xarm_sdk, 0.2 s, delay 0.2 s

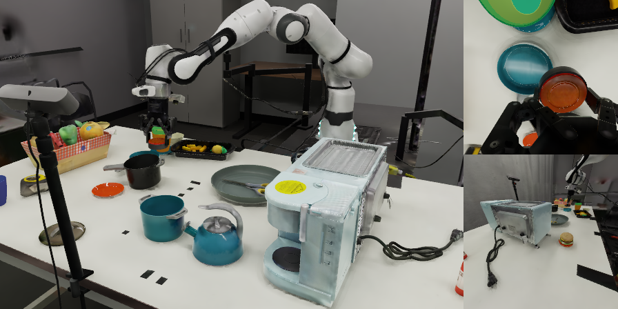R 539 -537 88, 15 2 -99, -14 99 0, 72. Camera 1616 296 555, -84 -41 -36, -44 90 0
arm.set_servo_cartesian([539.2, -536.8, 88.4, -179.9, 8.8, -172.1])
arm.set_gripper_position(701)

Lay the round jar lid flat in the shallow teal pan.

arm.set_servo_cartesian([540.8, -596.1, 70.2, -180.1, 9.3, -172.6])
arm.set_gripper_position(313)
